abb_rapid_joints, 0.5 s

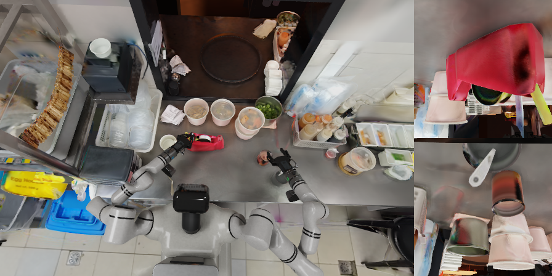R joints -31 83 -56 -121 -85 -59 -35, 334 -372 200, 84 23 -50, -30 95 -7, 62. L joints -10 -99 121 117 161 28 -18, 429 34 153, 76 -59 -28, 61 79 -1, 8. Camera -35 -42 1185, 40 0 -92, 3 -100 2
T_ROB_R: MoveAbsJ [-30.6,83.2,-56.2,-120.9,-85.3,-58.9,-34.9], vmax, fine, tool0;
T_ROB_R: g_MoveTo 61.5;
T_ROB_L: MoveAbsJ [-9.9,-98.6,120.6,116.5,161.3,27.5,-17.8], vmax, fine, tool0;
T_ROB_L: g_MoveTo 8.3;

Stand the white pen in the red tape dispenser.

T_ROB_R: g_MoveTo 62.0;
T_ROB_L: MoveAbsJ [-9.9,-98.6,120.7,116.5,161.3,27.5,-17.8], vmax, fine, tool0;
T_ROB_L: g_MoveTo 25.2;
